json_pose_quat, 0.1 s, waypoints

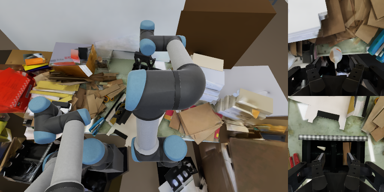R 520 -72 168, -17 6 -98, 30 95 0, 48. L 170 392 89, 0 0 -100, -15 -99 0, 62. Camera -120 -41 962, 47 -2 -88, -4 -100 1
{"right": {"position": [0.520, -0.072, 0.168], "rotation": [0.088, -0.153, -0.984, -0.015], "gripper": 0.048}, "left": {"position": [0.170, 0.392, 0.089], "rotation": [0.000, 0.997, -0.077, -0.001], "gripper": 0.062}}

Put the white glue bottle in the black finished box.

{"right": {"position": [0.470, -0.125, 0.236], "rotation": [0.067, -0.135, -0.989, -0.011], "gripper": 0.058}, "left": {"position": [0.170, 0.390, 0.065], "rotation": [0.001, 0.997, -0.075, -0.003]}}
